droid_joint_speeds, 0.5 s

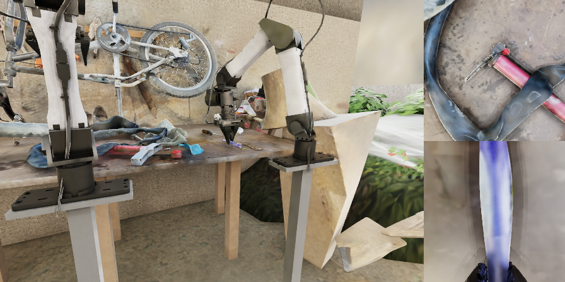R joints 27 103 65 -56 0 31, 258 -175 25, -7 -3 -100, -7 -100 4, 13. L joints 13 76 98 -83 7 10, 274 355 303, 48 -1 -88, 2 -100 2, 94. Camera -476 202 207, 90 -37 -22, -38 -93 0

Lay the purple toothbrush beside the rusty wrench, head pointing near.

[0.00, 0.04, -0.08, 0.12, -0.01, -0.07, 1.00, 0.00, 0.00, 0.00, 0.00, 0.00, 0.00, 0.00]
